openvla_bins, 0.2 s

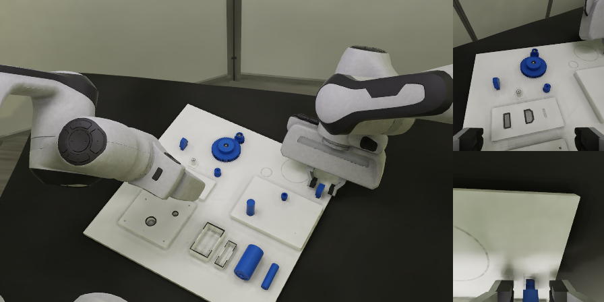R 192 69 1125, -22 89 41, 90 35 -27, 29. L -105 29 1057, 36 15 92, 77 50 -38, 78. Camera 955, 0 -61 -79

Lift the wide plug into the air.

128 128 128 128 128 128 97 129 128 128 128 128 129 255
